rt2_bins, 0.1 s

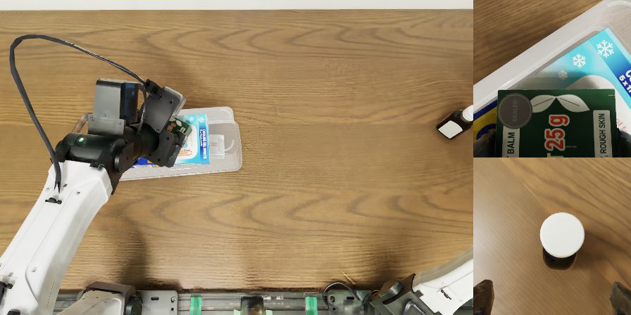R 369 -509 125, 37 44 -82, 76 -65 -2, 70. L 332 169 148, 49 -28 -83, -49 -87 0, 63. Camera 61 34 787, 33 0 -95, 0 -100 0

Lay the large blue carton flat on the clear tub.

0 128 128 128 128 128 128 65 128 128 128 128 128 128 99
